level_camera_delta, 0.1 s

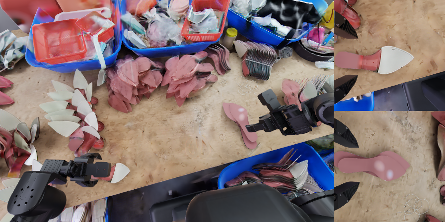R 399 742 278, -12 95 28, 87 -3 48, 75. L -306 764 77, 8 99 9, -4 9 -100, 79. Camera 856, -1 91 42, 100 1 0

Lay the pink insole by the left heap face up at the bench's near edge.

R501500499500500499499 L491510492492510508499
